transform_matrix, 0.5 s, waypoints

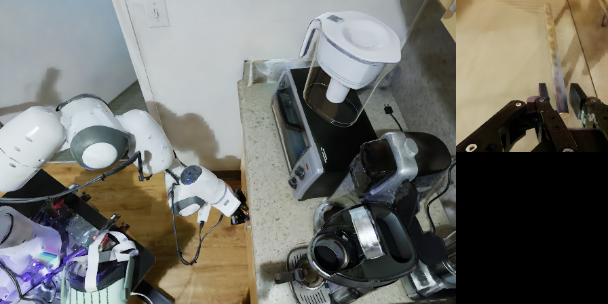R 502 -457 -189, 26 -48 -84, 88 47 1, 30. Camera 96 -637 937, 45 29 -84, 55 -84 0
matrix: -0.394 0.881 0.262 0.502 0.742 0.473 -0.475 -0.457 -0.542 0.007 -0.840 -0.189; gripper: 0.030

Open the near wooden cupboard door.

matrix: -0.398 0.880 0.260 0.501 0.741 0.476 -0.474 -0.456 -0.540 0.004 -0.841 -0.189; gripper: 0.000
